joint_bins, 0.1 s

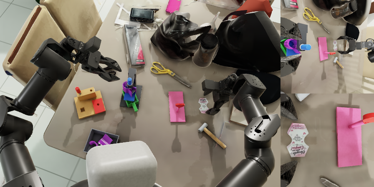R joints -86 -47 115 -50 -32 -11 64, 529 -366 14, -1 31 -95, 100 5 1, 92. L joints -68 38 -50 -84 23 36 -79, 539 69 255, -5 -76 -64, -100 7 0, 36. Camera 32 -48 1164, 42 2 -91, 7 -100 1

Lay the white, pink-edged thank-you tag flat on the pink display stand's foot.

131 131 128 133 128 125 128 255 128 128 128 128 128 128 128 99
